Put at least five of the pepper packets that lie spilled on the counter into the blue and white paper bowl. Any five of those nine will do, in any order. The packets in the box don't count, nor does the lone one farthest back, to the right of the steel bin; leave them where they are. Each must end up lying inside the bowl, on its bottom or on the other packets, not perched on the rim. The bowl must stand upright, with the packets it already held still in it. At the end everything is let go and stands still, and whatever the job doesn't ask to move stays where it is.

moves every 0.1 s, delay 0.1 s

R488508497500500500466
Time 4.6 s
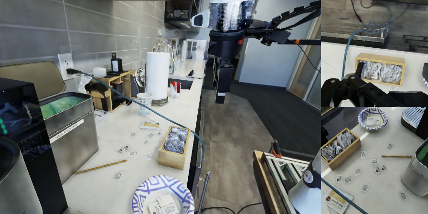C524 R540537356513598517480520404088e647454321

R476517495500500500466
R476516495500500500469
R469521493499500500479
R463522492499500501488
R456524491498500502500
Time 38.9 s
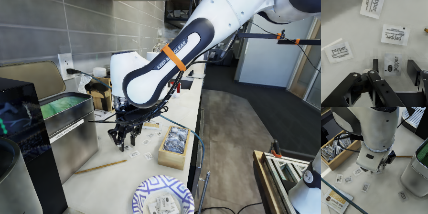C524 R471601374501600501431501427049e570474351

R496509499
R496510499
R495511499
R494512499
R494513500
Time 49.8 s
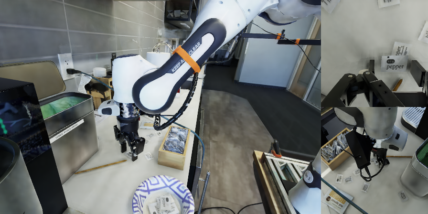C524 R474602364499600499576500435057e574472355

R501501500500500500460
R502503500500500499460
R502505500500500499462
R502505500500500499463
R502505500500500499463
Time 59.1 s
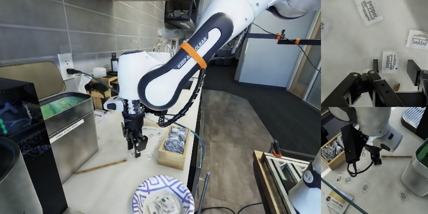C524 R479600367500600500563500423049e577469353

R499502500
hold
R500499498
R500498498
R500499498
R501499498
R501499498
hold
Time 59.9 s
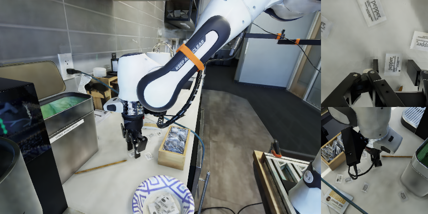C524 R478601367500600500564500424049e576470354

hold
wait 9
R502500500500502500500
R503502500500503500500
R503503500501503500500
R502505499
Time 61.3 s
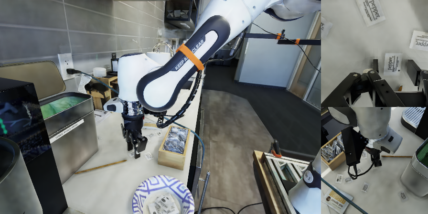C524 R478601367500600499563499423049e576470354

R501505499
R501506499
R501508499
R502509499
R502510499
R502512499
R500500500
hold
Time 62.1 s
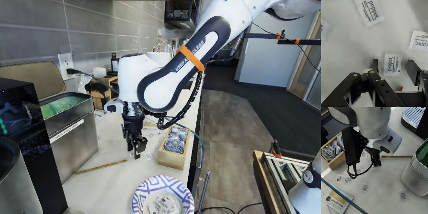C524 R478601367500600500562500422049e576470353

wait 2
R500500500500500500460
R500501500500500500460
R500501500500500500460
R501503500500500500464
R501504500500500500473
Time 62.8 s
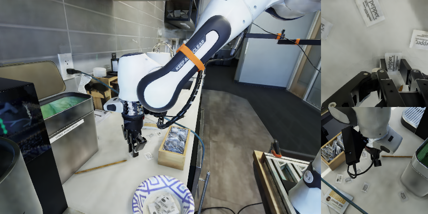C524 R478601367499600500562500422025e576470353

R501504500500500500476
R501504500500500500476
R501504500500500500476
R501504500
R501504500
R501504500
R501504500
R501504500
R501504500
R505492492
R509481484
R516470470
R522461461
R526461456
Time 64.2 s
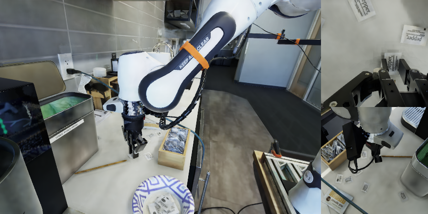C524 R479598362499600500562501422024e578468351

R530464456
R531470457
R526477467
R525482467
R525485465
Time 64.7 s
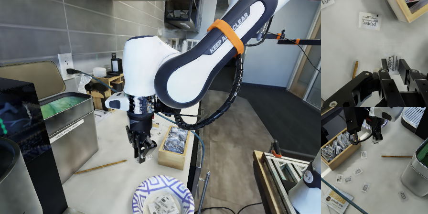C524 R487589347499600500563501422024e587460343

R524486462
R525488458
R525489456
R521491464
R519494465
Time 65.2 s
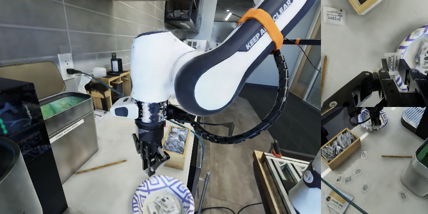C524 R495587333501600500563500422024e593457337

R516497468499500501490
R512498474
R510501477
R507502480
R506502482
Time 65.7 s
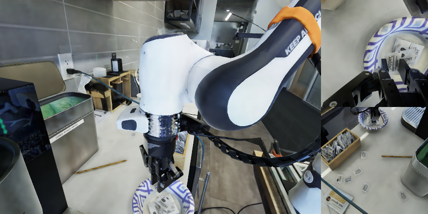C524 R501589322501600500563499422024e596455334

R504501485
R502501488
R500501491
R499502492
R499503492
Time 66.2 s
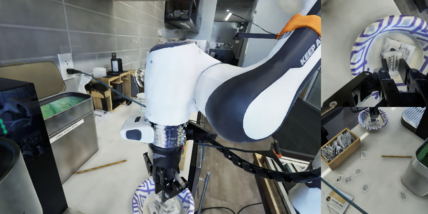C524 R504591319501600500563499422024e596455333

R498502493
R497503493
R495504494
R494503495500500501522
R494502496500500501522
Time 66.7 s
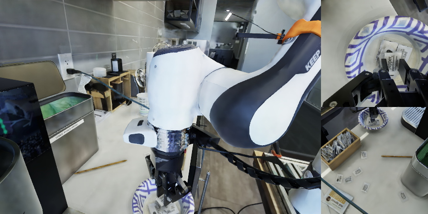C524 R505593317501600500562499422024e596455333

R493501496500500501522
R493500496500500501515
R493499496500499501506
R493499496
R493499497
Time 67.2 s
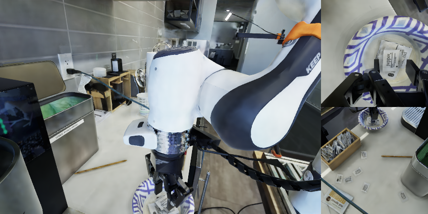C524 R505593317501600500562500422046e595456333

R494499498
R495500499
R497500500
hold
hold
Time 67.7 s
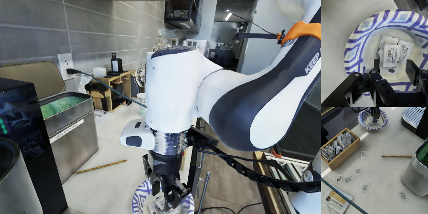C524 R503593316500600500563500422046e595456333

hold
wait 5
R499488510
R497476519
R494470531500498500500
R494466540499496500500
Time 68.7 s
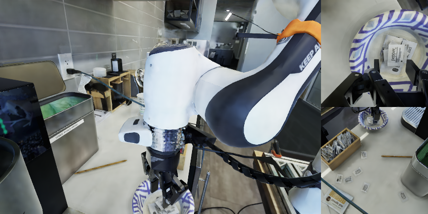C524 R502591319500600500562500422046e595456333

R495467543499494500500
R496472544499493499500
R496477544498493499500
R497481539498493499500
R496485540498492499500
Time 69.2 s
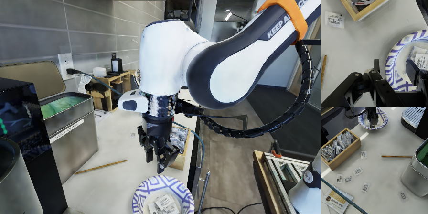C524 R498582336499600502566502425046e599454335

R495487541498491499500
R495489535497491499500
R494493537497490499500
R492497538497489499500
R490501541497489499500
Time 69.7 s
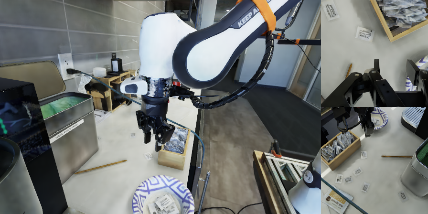C524 R496578352499600502573502431046e599455338

R491503533497490499500
R491508534497489498500
R490511536498488498500
R489513538498487499500
R489519540498487499500
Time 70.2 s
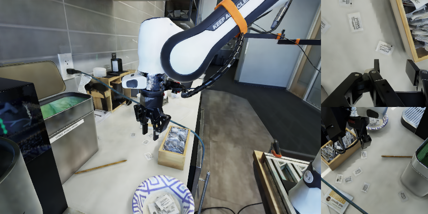C524 R493579366499600501580502440046e595457343

R488524541498486499500
R489522533498488499500
R488526528498489500500
R488527524498490501500
R489523518499491501500
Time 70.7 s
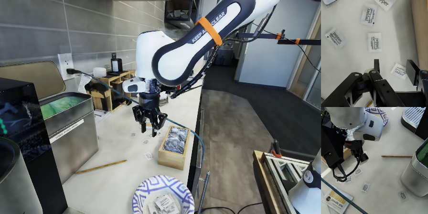C524 R491587379501600501586499450046e589461350

R490523515499493502500
R491521512499495502500
R492518510499496502500
R493514509499497502500
R493512507499497502500
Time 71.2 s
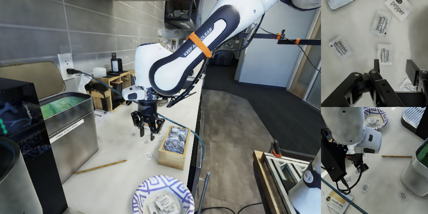C524 R489595384501600501589499454046e584465354

R494511506499498502500
R494510506499498501500
R495510506499498501500
R495509505499498502500
R495508504499498502500
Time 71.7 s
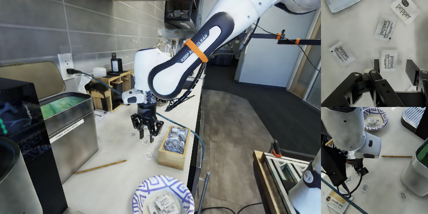C524 R489598385501600501589499454046e582467356

R495508504499498502500
R496505503499498502500
R496503503499498502500
R496502502499498502500
R496501502499497502500
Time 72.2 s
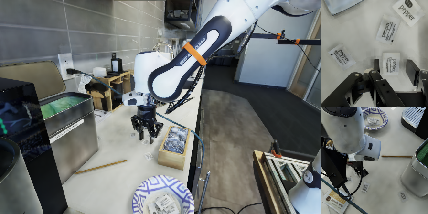C524 R489600386501600500589499454046e581468357

R496501502499497501500
R497501502
R497501500
R498501499
R499500497
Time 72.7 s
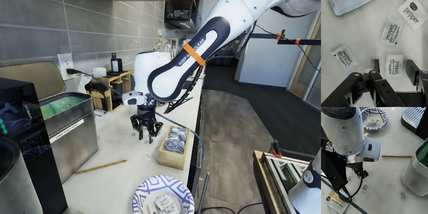C524 R488601387500600500590500456046e581468357

R499500497
R500499498
hold
hold
hold
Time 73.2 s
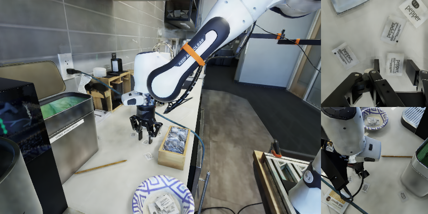C524 R487601387500600500590500456046e580468358

R501501499500503500500
R501503499500506500500
R501504499500506500500
R501505499500505500500
R500506499500504501500
R500507500500504501500
R501508499500504500500
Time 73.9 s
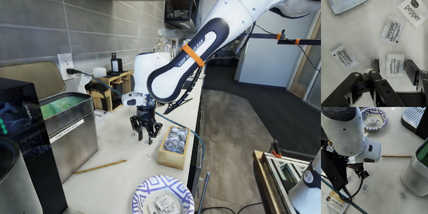C524 R487601387500600500589500454046e580469358

R502509499500503500500
R502510499500503500500
R500500500500500500500
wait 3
R500500500500500500460
R500501500500500500460
R500501500500500500460
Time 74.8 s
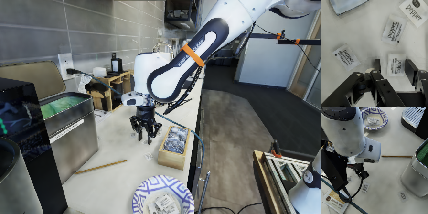C524 R487601387499600500589500454038e580469358

R501503499500500500466
R502504499500500500476
R502504499500500500476
R502504499500500500476
R502504499
R502504499
R502504499
R502504499
R502504499
R502504499
R502504499
R503490494
R504476488
R508460475
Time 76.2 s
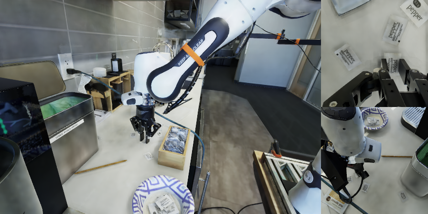C524 R487601387499600500589501454024e581468357

R512444463
R517441455
R521445452
R523456456502502498490
R524467456502503498490
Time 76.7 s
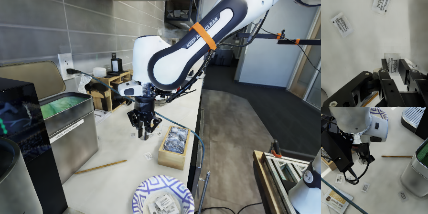C524 R487588374497600498590501456024e587462351

R524474456501503498490
R522479461501503498490
R522482459501503498490
R522484457502504498490
R522485453502504498490
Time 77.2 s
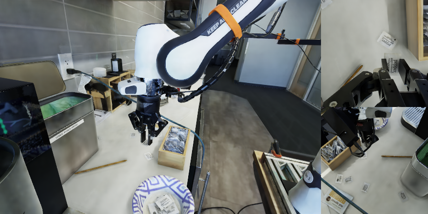C524 R491582359498600498590501456024e593457343

R519486462502504498490
R519489462502504499490
R519492462502504499490
R520494459502504499490
R519498455502504500490
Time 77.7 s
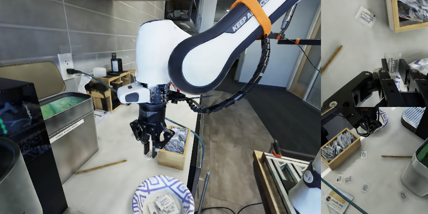C524 R495582343500600497589499455024e597455338

R518500454502504500490
R515500462503503501490
R514503465503503501490
R513504469503504501490
R511502476503504501490
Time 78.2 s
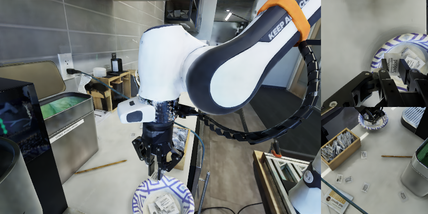C524 R500585327501600497589498455024e598455334

R509504480503503501490
R507505484503503501490
R505505487503502501490
R504504490503502501490
R502505492503502501490
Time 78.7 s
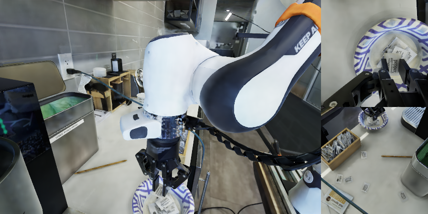C524 R503589319501600497588498453024e597455333

R501505494503502501490
R501506495503502501490
R501506495503502501490
R500504496503502501490
R500504497
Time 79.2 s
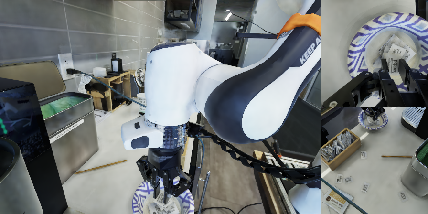C524 R503592317501600497588498453024e596455333

R500504498
R500502499502501501526
R499500499502501501526
R499498500502501501526
R499497500503501501518
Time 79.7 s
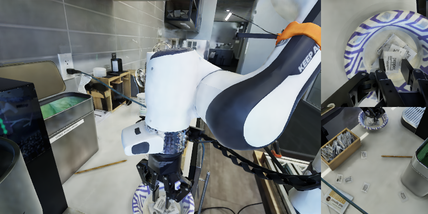C524 R504594316501600497588498453036e594456334

R499496500503501501510
R499496500503501501500
R499496500
R500496500
R500496501
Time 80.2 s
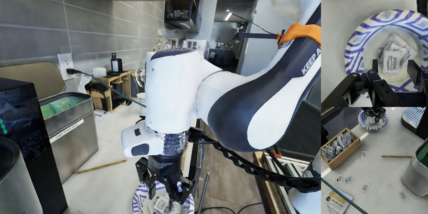C524 R503594316500600499588499452050e594456333

R500497501
R500497501
R500497501
R501498501
hold
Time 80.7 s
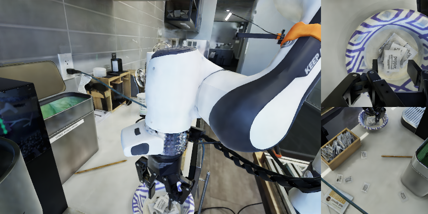C524 R503593316499600500588500452050e595456333

hold
R502501500
R502501500
R502501500
R502501500
R502501500
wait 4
R501484501
R502469502
R507448504499500500539
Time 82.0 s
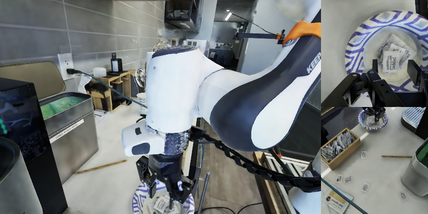C524 R504592316500600500588500452050e597455332

R512432507499500500539
R517432510499499501536
R521438513499498501527
R521454514499498501518
R521469514499499501510
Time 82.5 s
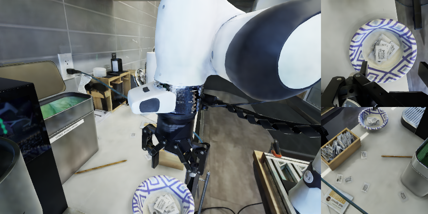C524 R508571318501600501587500451083e612451326

R514484510
R509494506
R504499503497498500500
R501501502497498500500
R499501501497498500500
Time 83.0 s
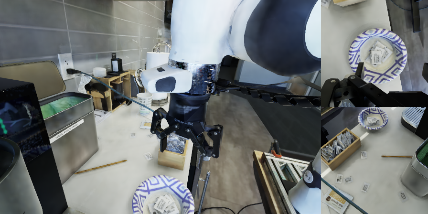C524 R513565321500600502587501450088e621451323

R499500501497498500500
R499500501497499500500
hold
hold
hold
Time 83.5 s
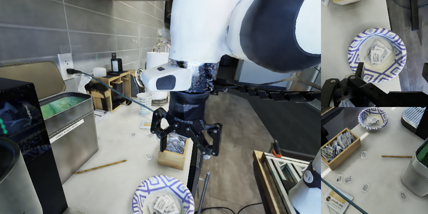C524 R513565321500600500587499452088e621451323

hold
hold
hold
hold
hold
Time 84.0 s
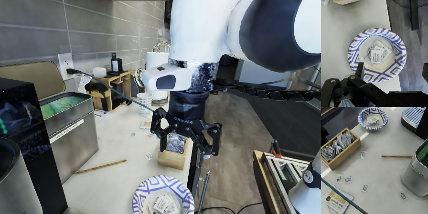C524 R513565322500600499588499452088e621451323

hold
hold
hold
hold
hold
